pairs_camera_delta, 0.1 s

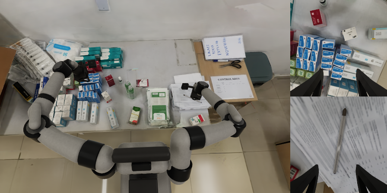R 353 -5 1177, 5 41 91, 35 -86 37, 54. L -346 -116 999, 25 31 92, 32 87 -38, 47. Camera 1161, -1 -40 -91

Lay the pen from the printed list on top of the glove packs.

R: position x=+0 y=+2 z=+5 rotation rx=-0.5 ry=+1.1 rz=+1.2 grip=-11 | L: position x=+0 y=+0 z=+0 rotation rx=+0.0 ry=+0.0 rz=+0.0 grip=+2
